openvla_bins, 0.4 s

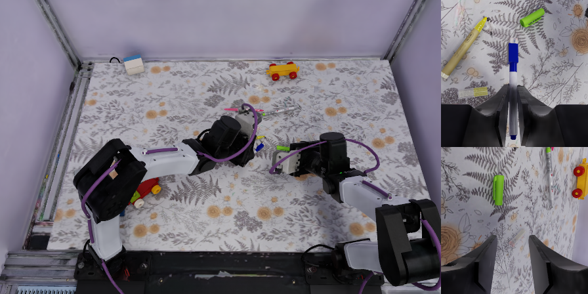R 238 9 1031, -43 -27 86, 3 -96 -29, 37. L 87 17 1034, 65 -13 74, 70 49 -53, 8. Camera 978, -3 -50 -87

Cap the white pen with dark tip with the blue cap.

134 125 133 110 136 152 114 97 151 126 134 92 90 0
